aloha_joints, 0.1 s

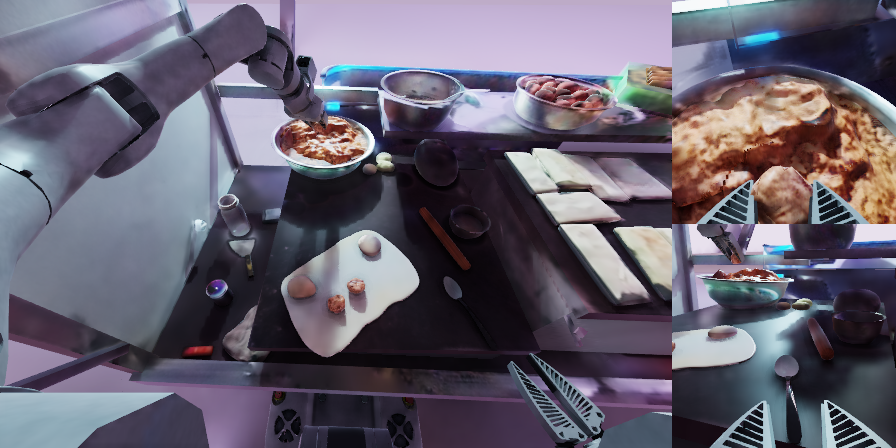R joints -131 -14 21 -100 34 52 43, 153 -326 57, 92 33 -22, 34 -94 0, 35. L joints -25 29 65 -65 -90 55 28, 808 106 176, 64 -18 -74, -28 -96 -1, 37. Base. Head 0 50. Camera 51 23 580, 64 2 -77, 3 -100 0
[-0.431, 0.500, 1.132, -1.137, -1.573, 0.962, 0.481, 0.31, -2.293, -0.240, 0.371, -1.749, 0.595, 0.909, 0.742, 0.29, 0.000, 0.000, 0.000, 0.000, 0.878]

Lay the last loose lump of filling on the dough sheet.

[-0.429, 0.505, 1.130, -1.145, -1.577, 0.965, 0.487, 0.29, -2.293, -0.240, 0.371, -1.749, 0.595, 0.909, 0.742, 0.30, 0.000, 0.000, 0.000, 0.000, 0.878]
